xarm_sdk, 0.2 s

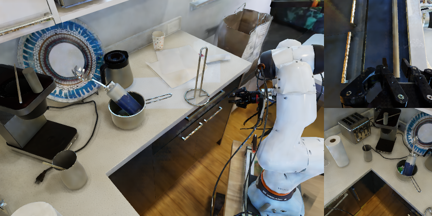R 210 -511 -74, 95 16 -25, 27 -14 95, 35. Camera 295 501 824, 22 -65 -72, -95 -32 0
arm.set_servo_cartesian([210.2, -511.0, -74.2, 104.9, -9.9, 96.7])
arm.set_gripper_position(338)

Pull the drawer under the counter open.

arm.set_servo_cartesian([211.1, -518.3, -67.3, 102.6, -8.7, 96.7])
arm.set_gripper_position(337)
